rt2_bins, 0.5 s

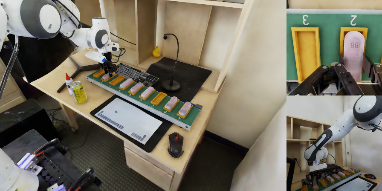R 682 248 65, 0 1 -100, 1 100 1, 37. Camera 86 -468 632, 62 45 -64, 58 -81 -1

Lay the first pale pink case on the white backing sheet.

0 128 128 131 127 129 128 255
